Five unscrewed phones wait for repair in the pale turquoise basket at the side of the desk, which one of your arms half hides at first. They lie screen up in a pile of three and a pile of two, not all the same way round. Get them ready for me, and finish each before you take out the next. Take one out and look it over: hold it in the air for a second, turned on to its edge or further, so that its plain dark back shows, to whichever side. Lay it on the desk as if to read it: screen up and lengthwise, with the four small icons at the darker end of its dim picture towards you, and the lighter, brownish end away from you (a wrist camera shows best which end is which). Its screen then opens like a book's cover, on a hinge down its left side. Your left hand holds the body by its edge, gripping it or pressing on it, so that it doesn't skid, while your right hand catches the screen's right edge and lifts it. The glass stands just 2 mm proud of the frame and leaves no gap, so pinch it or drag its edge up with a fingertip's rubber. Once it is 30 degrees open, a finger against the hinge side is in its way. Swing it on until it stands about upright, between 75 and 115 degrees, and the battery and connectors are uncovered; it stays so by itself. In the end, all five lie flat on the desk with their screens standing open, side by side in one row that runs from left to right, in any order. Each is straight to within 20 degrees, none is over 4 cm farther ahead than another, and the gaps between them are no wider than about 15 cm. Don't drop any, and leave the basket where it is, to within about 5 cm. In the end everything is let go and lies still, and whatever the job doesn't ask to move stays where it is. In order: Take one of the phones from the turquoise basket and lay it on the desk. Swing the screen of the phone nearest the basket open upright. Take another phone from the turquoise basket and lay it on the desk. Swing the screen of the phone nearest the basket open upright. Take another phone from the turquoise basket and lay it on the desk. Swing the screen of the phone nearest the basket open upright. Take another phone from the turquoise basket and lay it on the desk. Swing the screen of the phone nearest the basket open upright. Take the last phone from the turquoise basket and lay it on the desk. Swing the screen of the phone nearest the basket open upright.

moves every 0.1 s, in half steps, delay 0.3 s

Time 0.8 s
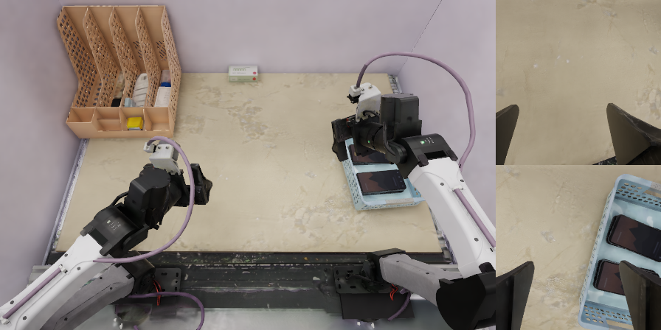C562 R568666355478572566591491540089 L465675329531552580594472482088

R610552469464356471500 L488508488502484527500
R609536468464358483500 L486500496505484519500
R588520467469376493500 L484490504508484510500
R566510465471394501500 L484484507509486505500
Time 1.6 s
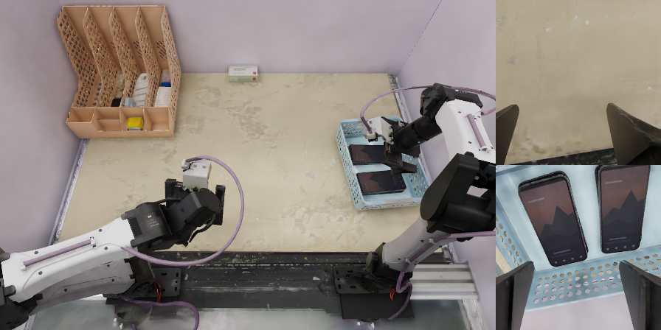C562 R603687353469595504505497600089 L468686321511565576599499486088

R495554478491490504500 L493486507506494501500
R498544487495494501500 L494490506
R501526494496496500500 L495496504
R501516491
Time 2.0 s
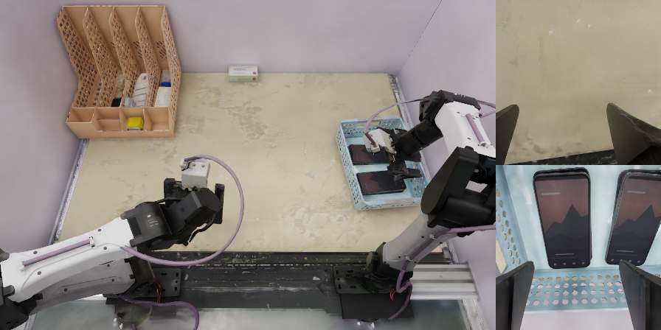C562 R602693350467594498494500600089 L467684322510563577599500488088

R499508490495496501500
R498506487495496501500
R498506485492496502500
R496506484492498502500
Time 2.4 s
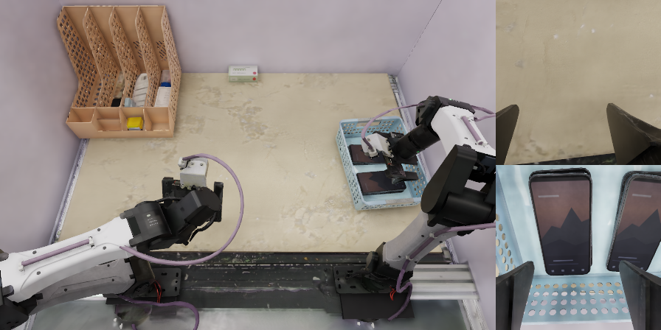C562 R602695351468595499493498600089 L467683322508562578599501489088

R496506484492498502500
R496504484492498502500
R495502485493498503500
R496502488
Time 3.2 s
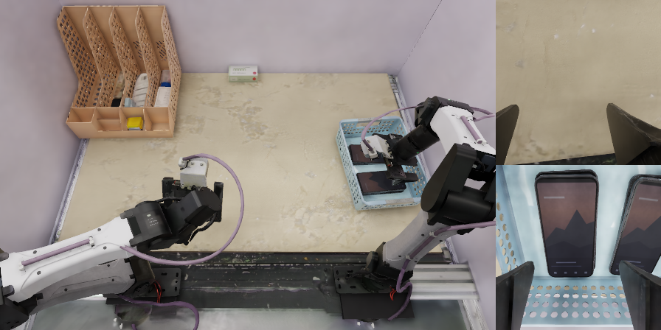C562 R602696349467594496491501600089 L467683322508562578599501489088

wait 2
R504508500503502495500
R507518500504502490500
R507536497506502487500
R508540502508502486500
R510530511513502487500
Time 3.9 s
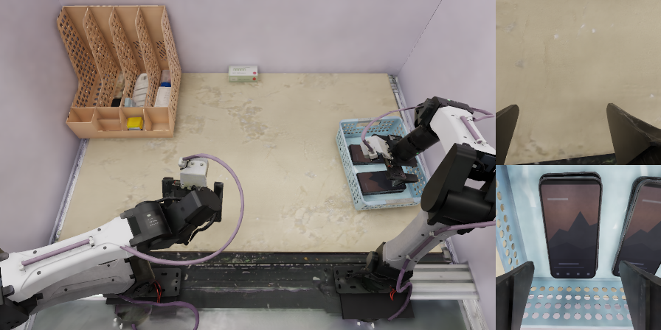C562 R601698347467594494491504600089 L467683322508562578599501489088

R509520520515502488500
R508514526515502491500
R506512525514502492500
R505510522511502493500
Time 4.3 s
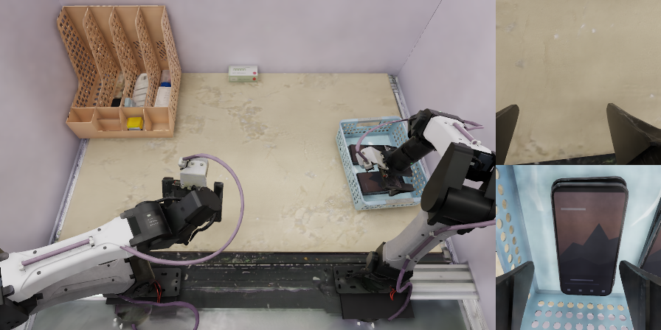C562 R602705344469595491491506599089 L467683322508562578599501489088

R504510521511502493500
R501512517509502494500
R501514514506502494500
R499512513505500496500
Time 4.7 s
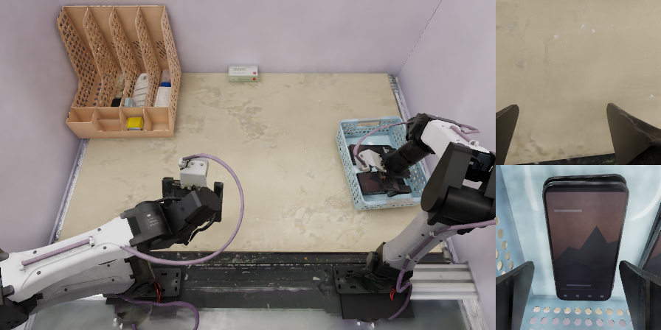C562 R602708345471595494491504600089 L467683322508562578599501489088

R501508514505500496500
R500506512
R500504512
R500502512
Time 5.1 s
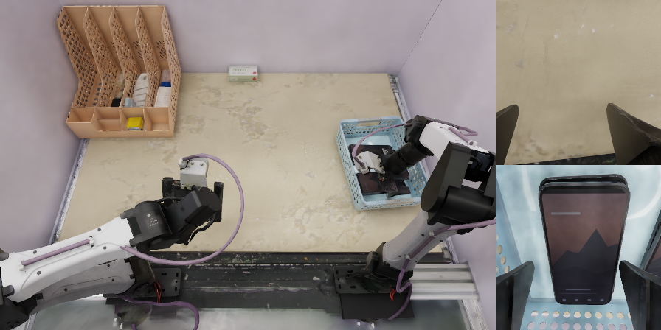C562 R602710345471596495492503600089 L467683322508562578599501489088

R500502512
R500502512
R499502509
R500500507
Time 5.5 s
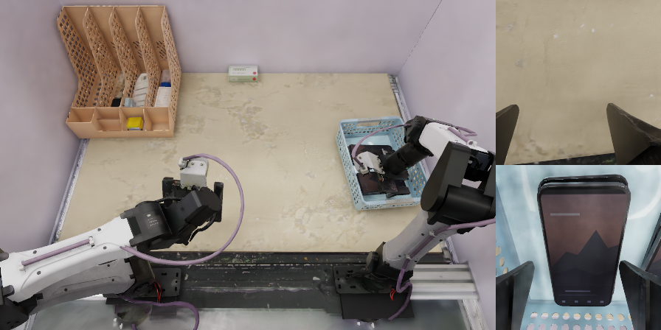C562 R602710345471596495492503600089 L467683322508562578599500489088

hold
hold
hold
hold
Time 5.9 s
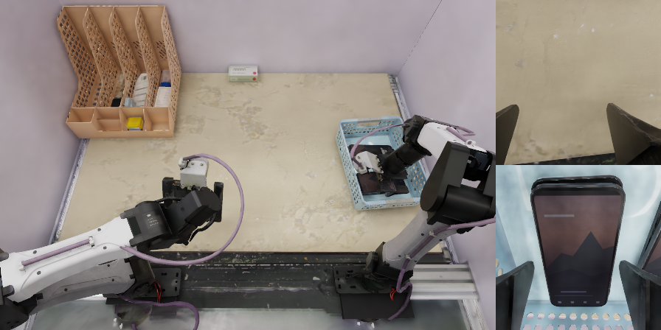C562 R602710346472596496491502600089 L467683322508562578599500489088

R500500500500500500460
R500500500500500500460
R500500500500500500460
R498500499500500500460
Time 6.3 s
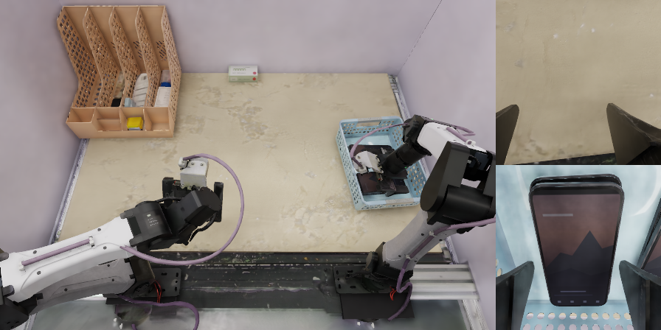C562 R602710346473596496492502600079 L467683322508562578599500489088

R498498499500500500460
R498500499500500500460
R498488499
R498476499
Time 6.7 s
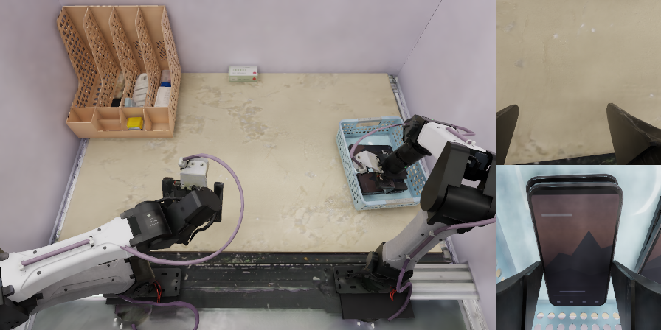C562 R602710347473596496492501600070 L467683322508562578599500489088

R495444485493500503490
R490412470488500504490
R491380476491500504490
R494362482
R495354497507504500490
R494356506513506498490
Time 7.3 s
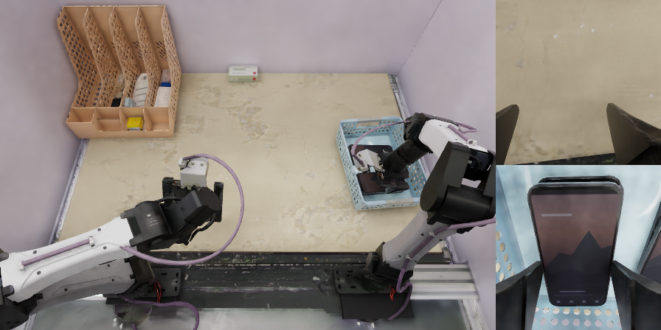C562 R602705345471595492492506599070 L467683322508562578599500489088

R484354530536512494490
R475350553559516492490
R452336579595522486490
R439322603625526483490
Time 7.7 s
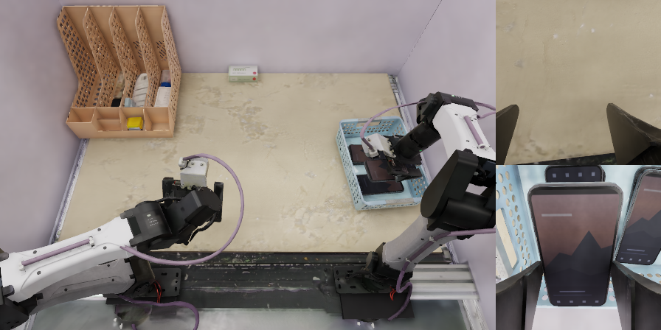C562 R603687348473596498494501600070 L467683322508562578599500489088

R425312611649530483490
R423306615661532486490
R428316611672536490490
R430314607683538497490
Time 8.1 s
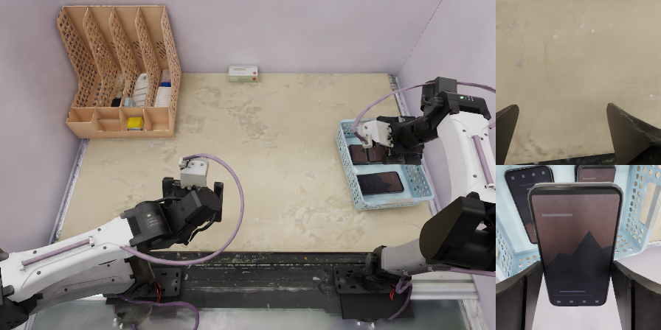C562 R592667355483590541498458591070 L467683322508562578599500489088

R425336588687538501490
R414344565698536506490
R400374552689528505490
R390400543683522504490
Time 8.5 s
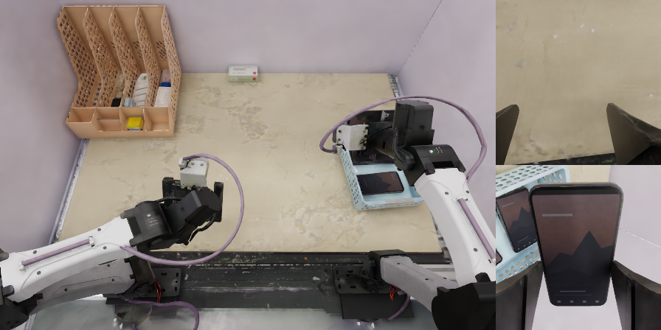C562 R581659363490563577498423564070 L467683322508562578599500489088

R388448537653516499490
R387498532624508496490
R403496509609508498490
R423480493598508501490
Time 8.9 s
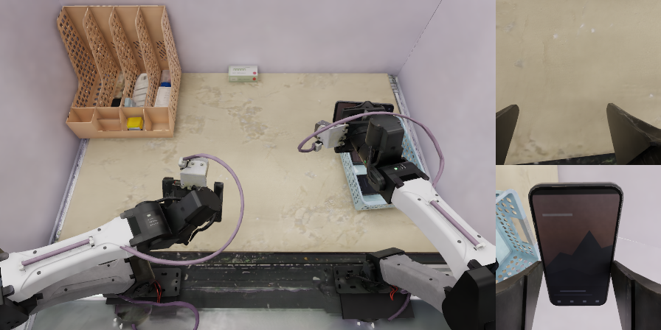C562 R574658373494536593496407535070 L467683322508562578599500489088

R445458478588508505490
R466436472581510510490
R484418472573510512490
R500402477563510515490
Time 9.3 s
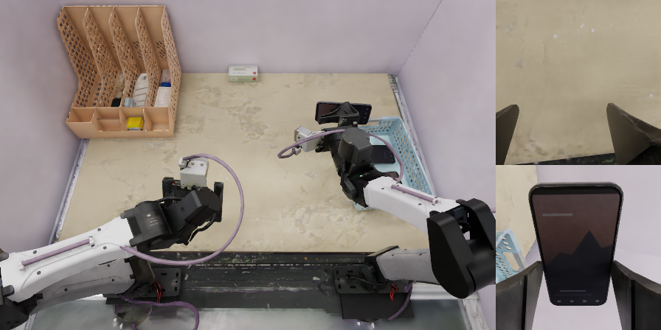C562 R562668379494518598490402517070 L467683322508562578599500489088

R514388485555512517490
R520386491548510518490
R517404492538508514490
R513420494533506511490
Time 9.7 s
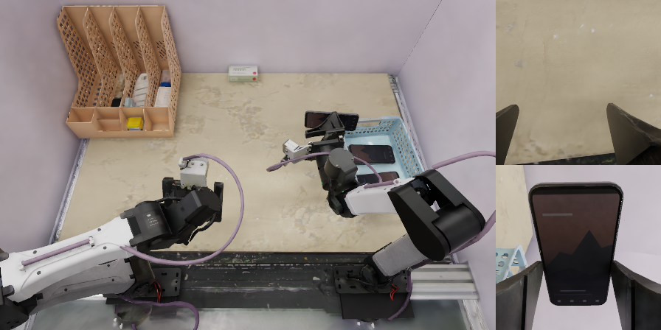C562 R558669376494503600489401502070 L467683322508562578599500489088

R513426494530506512490
R511430493529504511490
R508440495524504510490
R505450496519502507490
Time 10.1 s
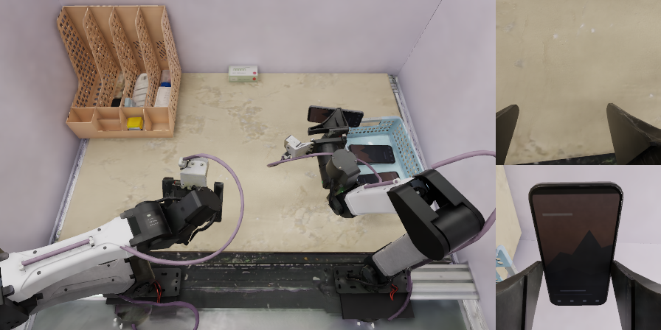C562 R559666376496497600491400497070 L467683322508562578599500489088

R504460498515502507490
R501470498510500506490
R500478500507498504490
R499488502
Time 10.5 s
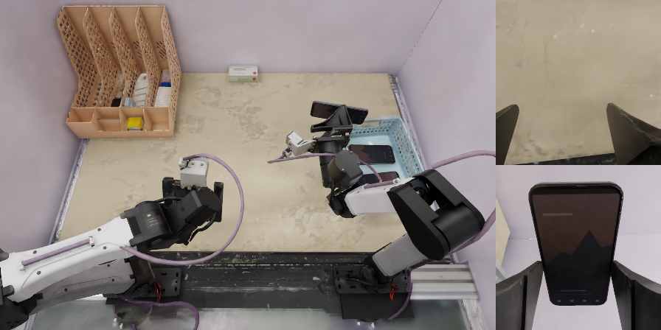C562 R560660375498489599493401489070 L467683322508562578599500489088

R498498503
R495504504
R495508504
R496508502
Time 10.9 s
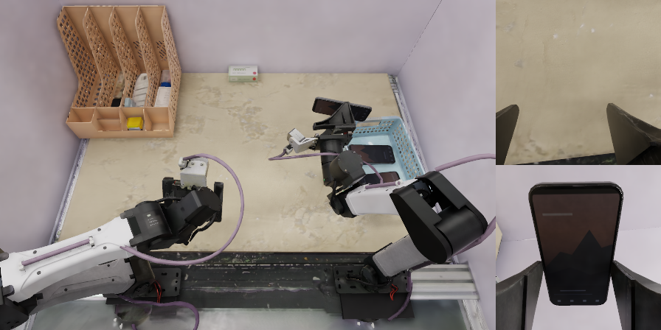C562 R561657375499485599495401485070 L467683322508562578599500489088

R498510503
R496510502
R490508496492498505490
R485508491487498511490
R469506474472498527490
R456500457462498543490
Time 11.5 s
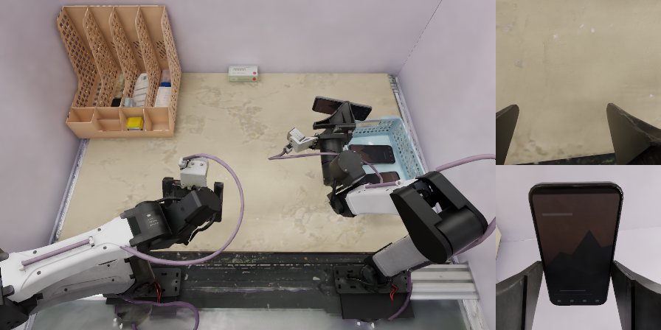C562 R561656375499485599495401485070 L467683322508562578599500489088

R440500437442504565490
R434518424424512578490
R430556415401524585490
R425594400384534591490
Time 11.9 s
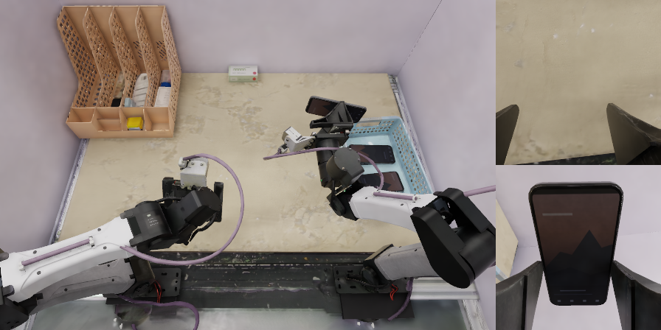C562 R554652371495492600509401492070 L467683322508562578599500489088

R421632384370548594490
R416646365364564600490
R411672350360582602490
R411696335355600599490
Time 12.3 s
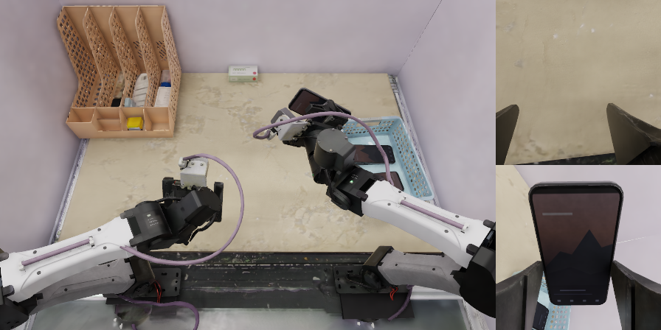C562 R540647364491520597549416522070 L467683322508562578599500489088

R413716325355614592490
R411722319355626585490
R421722325365628568490
R431716336377626552490
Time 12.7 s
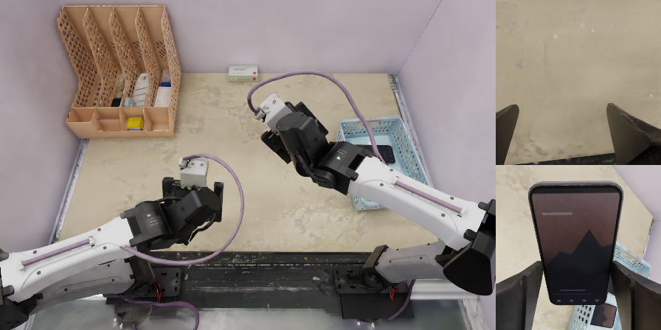C562 R527661355491558581580455541070 L467683322508562578599500489088

R453702361400608533490
R474680388424586517490
R499636422453556504490
R515604448473532495490
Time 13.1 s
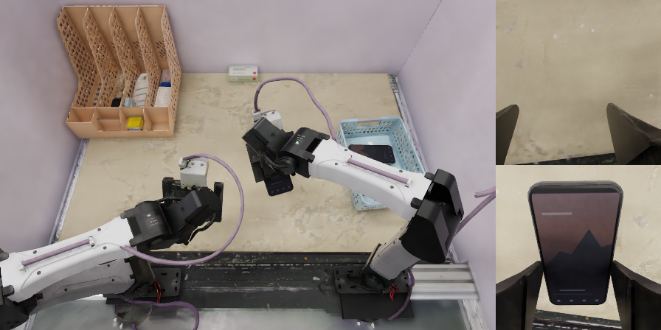C562 R514687339496589545599497513070 L467683322508562578599500489088

R518582467485516493490
R520576475490508489490
R527574474489504487490
R530574474489504484490
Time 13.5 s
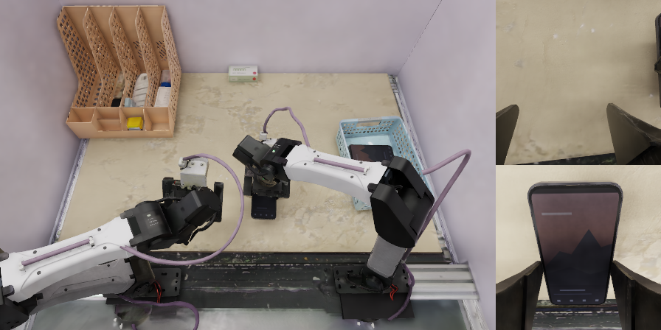C562 R511702332498595530599505491070 L467683322508562578599500489088

R533572473490502482490
R536572472490502482490
R536566472490502482490
R536558472490502482490
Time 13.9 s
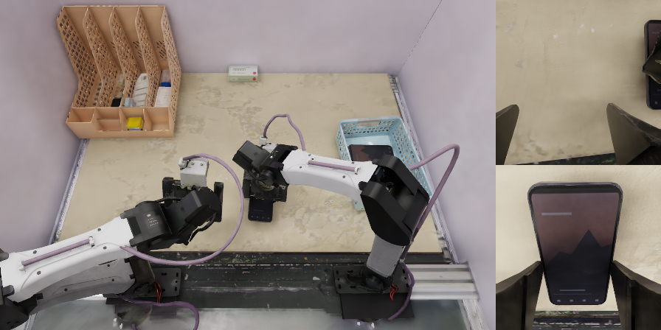C562 R510708332496595530599507490070 L467683322508562578599500489088

R536548472490502482490
R538540472490500482490
R540538468488500481520
R543538468489500479520
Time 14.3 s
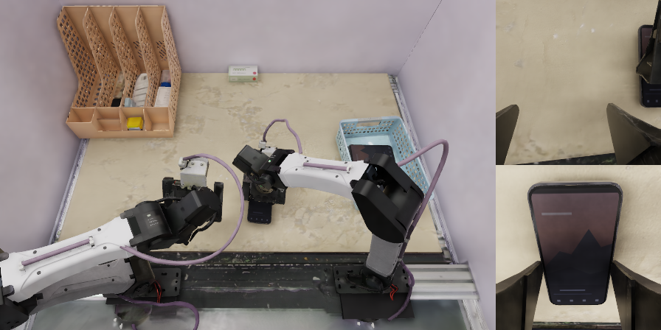C562 R509712333496595530599508489070 L467683322508562578599500489088

R539534470488500481519
R533526476492500483500
R527516483494500487500
R527514483494500487500
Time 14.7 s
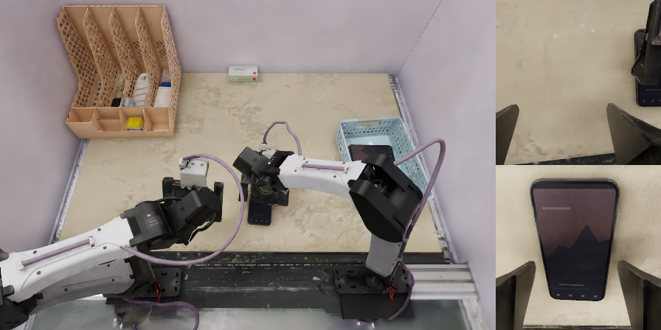C562 R511714331498596528599505489088 L467683322508562578599500489088

R527514483494500487500
R527514483494500487500
R525514482494502487500
R527514483494502487500
R523514486495500490500
R522514487495500490500
R521514489494500491500
R521514489494500491500
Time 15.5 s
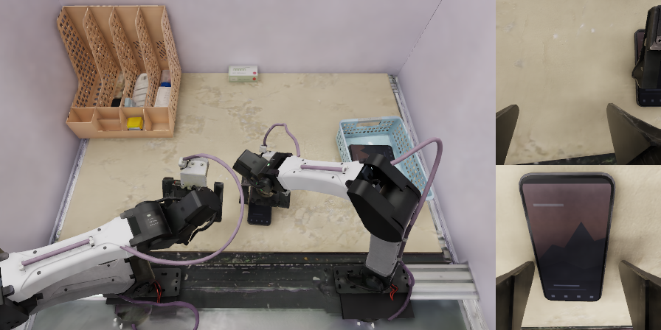C562 R511714330499596528599504489088 L467683322508562578599500489088

R521512489495500492500
R508500495498500496500
R493486500500500500500
R493474507496500500500 L512500500
R493464515494500499500 L527500502
R487456544485500502500 L562500505
R485454566476500504500 L596492512
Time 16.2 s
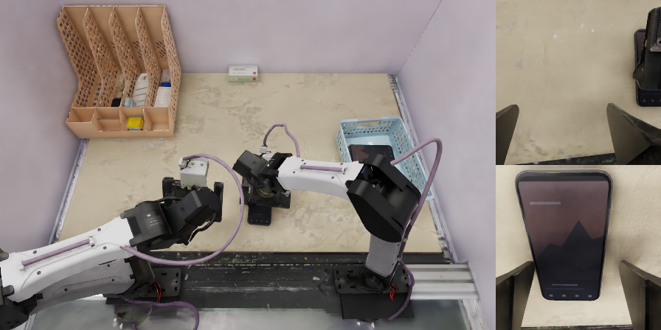C562 R512715330501596527599502489088 L467683322508562578599500489088

R491464584466500502500 L627488519506496494500
R501478583460498501500 L638492523510494492500
R503484556462494500500 L639510526511492490500
R505484534467492501500 L640526527513490487500
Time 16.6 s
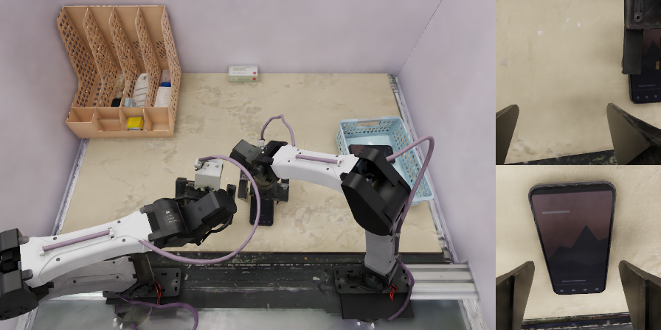C562 R511711335504598520599499487088 L476686321509565575599504485088

R503478511477492503500 L623550526512490488500
R497472505487492506500 L606562522511490490500
R495474501495494509500 L572560520512492488500
R491476506499496509500 L549554520510492487500
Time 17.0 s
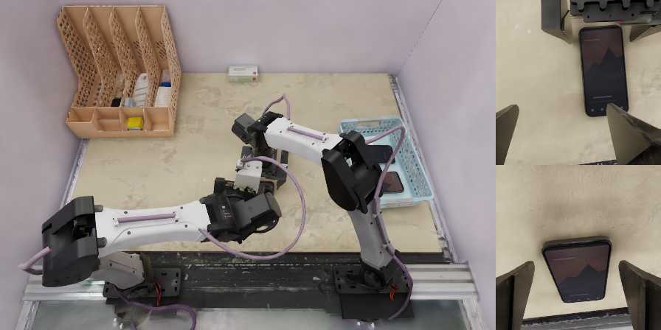C562 R512712346507600503599494486088 L497692323508565575599505485088

R488478512501496510500 L529538518511494486500
R489478514503496511500 L512530515511494490500
R489478514504498509500 L501520510508494495500
R493482512503498507500 L499508509508494498500
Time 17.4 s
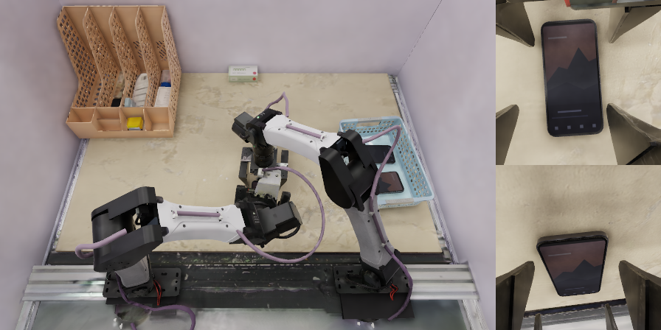C562 R512712344508600498599492488088 L509705325509564576599502486088

R495486511 L495500509507494500500
R498490508 L493500507506496501500
R501494503 L491500506506496501500
R500496500 L490502505505496503500
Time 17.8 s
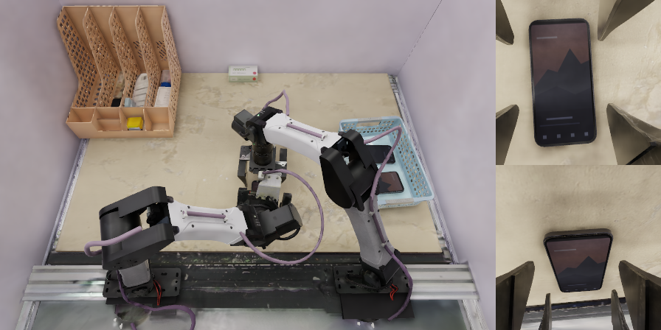C562 R511710345505600498599495490088 L510707325510563577599500487088

L490502505505496503500
L491502504
L493502500
L496502500
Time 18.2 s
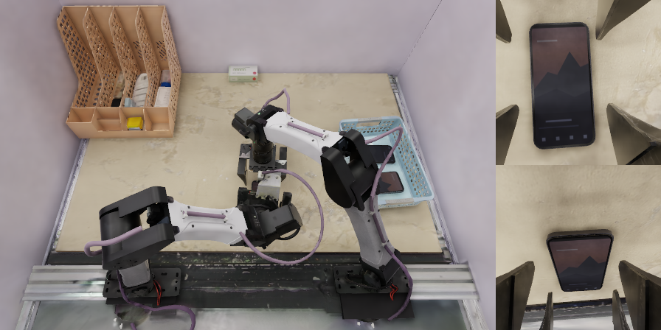C562 R511710346504600499599496490088 L510707326510562578599500488088

hold
hold
hold
hold
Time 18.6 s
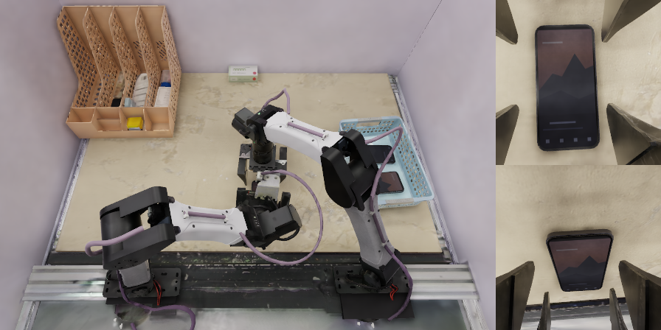C562 R511710346504600499599496490088 L509707326508561579599501489088

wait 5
L502504497498496499500
L504506498499492497500
L505514496501490498500
L507514497501490498500
L510506499501492498500
L512500503502494497500
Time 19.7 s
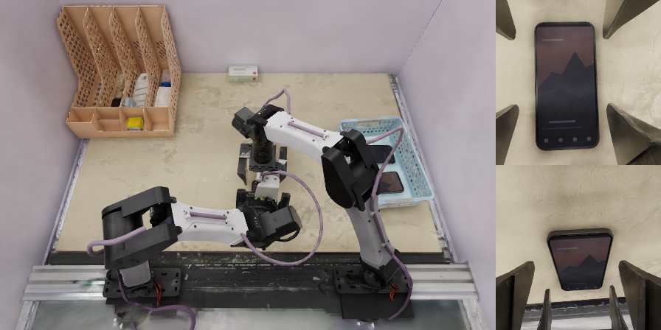C562 R511709346504600499599496490088 L509709325507561579600500491088

L513498506
L510500506
L510502506
L510502506
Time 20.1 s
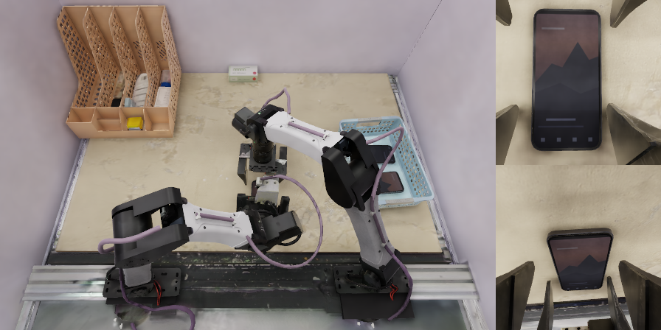C562 R511709346504600499599496490088 L509712325504562579600501493088

L509502505
L508502502
L503502502
L503502502
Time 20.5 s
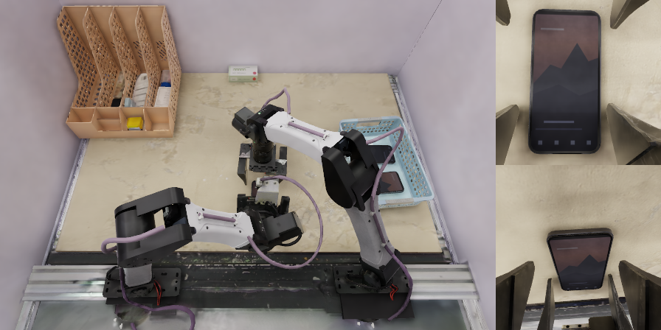C562 R511709346504600499599496490088 L509713325505561579600500494088

L503502502
L503502502
L504502500
L504502500
L504502498
R503500499 L496514491491504506500
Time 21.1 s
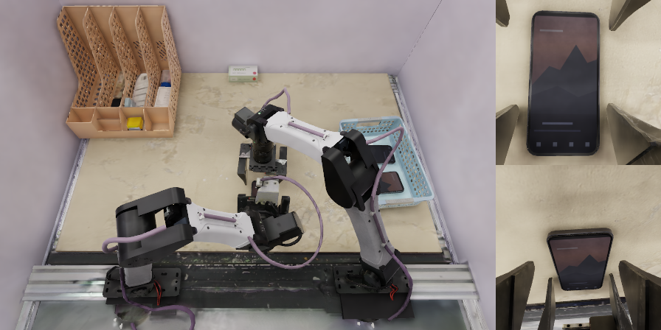C562 R511709346504600499599496490088 L509713325504560580600500495088

R503502499502498501500 L489526484487506511500
R504504500502496501500 L482536480482508515500
R504508500502494501500 L474548470476510520500
R502514504503494502500 L477548469477512519500
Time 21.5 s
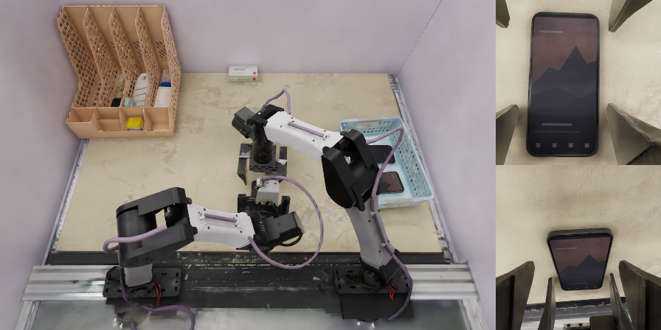C562 R511709346504600499599496490088 L510713326504560580600500495088

R499520506503496502500 L477546469479512520500
R498524508503496502500 L476546471478510517460
R496526510505496503500 L476546471477510519460
R498532508 L476546471477510519460
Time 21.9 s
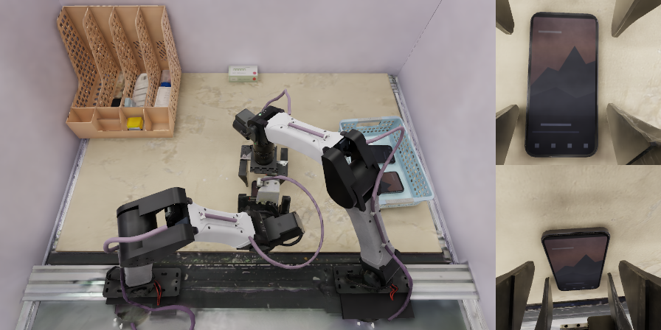C562 R512711345505600498599495491088 L510713326504560580600500495088

R500536504502498501500 L474546470480510518460
R499528506 L474546470480510518460
R499524506 L474546470478510517460
R500522504 L474546470479510520490
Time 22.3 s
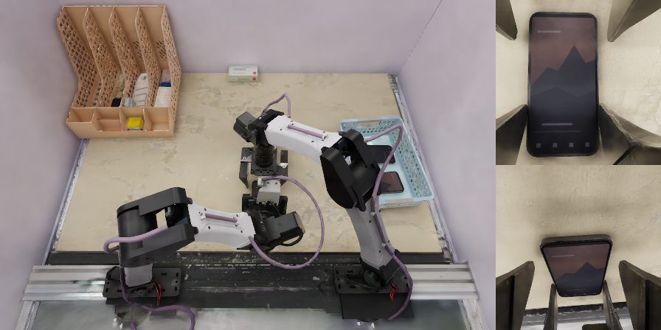C562 R512713344505600498599495491088 L510713326505560580600500494069

R501520503 L474546470479510520490
R500514504 L474546470479510520490
R500514504 L474546470478510517490
R500514504 L474546470478510517490
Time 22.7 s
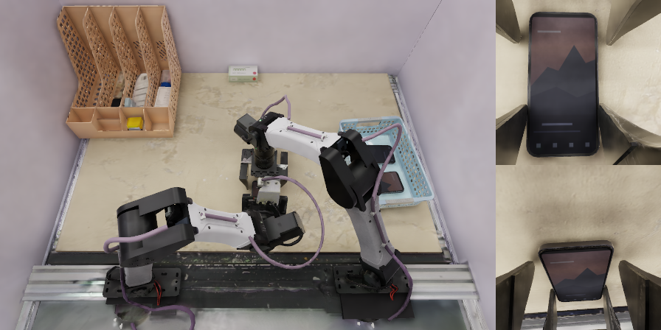C562 R512715344504600499599496491088 L510713326505560580600500494069

R501512503 L474546470480510518490
R501510503 L474546470479510520490
R502510501 L474546470479510520490
R503508499 L473546472479510520490
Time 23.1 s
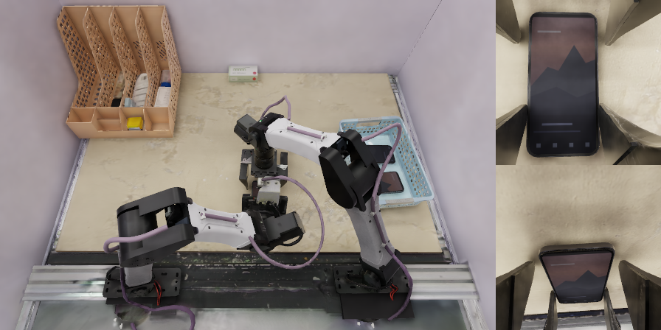C562 R512715345503600500600497491088 L510713326505560580600500494069

R503508499 L474546470478510517490
R503508499 L474546470480510518490
R503506499 L474546470480510518490
R503506499 L474546470479510520490
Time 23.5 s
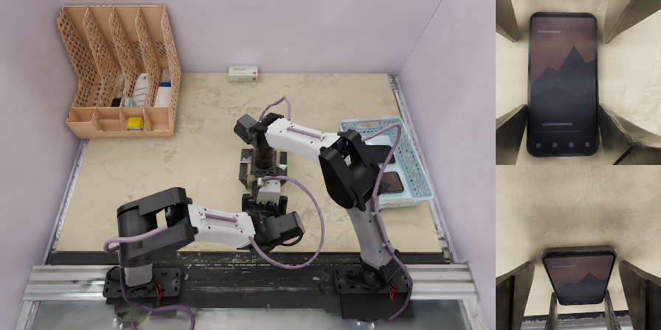C562 R512715345503600500600497492088 L510713326505560580600500494069

R503506499 L473546472479510520490
R503506499 L474546470479510520490
R503506499 L474546470480510518490
R503506499 L474546470478510517490
R503506499 L474546470480510518490
R504506500497498498478 L474546470479510520490
R505506503496496500478 L474546470479510520490
R507506504498496496483 L473546472479510520490
R504504500500498496500 L474546470478510517490
R504504500501498494500 L476546471478510517490
R504504500502498492500 L474546470478510517490
